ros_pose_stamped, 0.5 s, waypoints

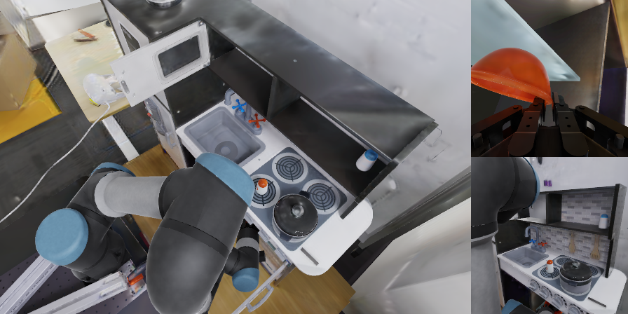R 451 -179 318, 63 57 -52, -75 61 -23, 9. Camera 176 -404 1313, 35 38 -85, 74 -68 0
pose: {position: {x: 0.4514, y: -0.1786, z: 0.3183}, orientation: {x: -0.425, y: 0.762, z: 0.112, w: 0.476}}
gripper: {position: 0.0085}

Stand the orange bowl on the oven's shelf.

pose: {position: {x: 0.4521, y: -0.1782, z: 0.3180}, orientation: {x: -0.426, y: 0.761, z: 0.112, w: 0.477}}
gripper: {position: 0.0306}
